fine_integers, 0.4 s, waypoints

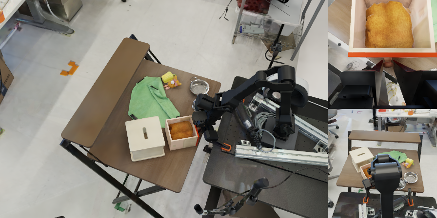R 342 105 47, 36 26 -90, 58 -82 0, 19. Camera 214 801 1297, 21 -50 -84, -92 -39 0
34152,10497,4666,-27932,-8866,-6519,1879

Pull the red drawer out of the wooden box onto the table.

34146,10484,4673,-27941,-8902,-6543,3536
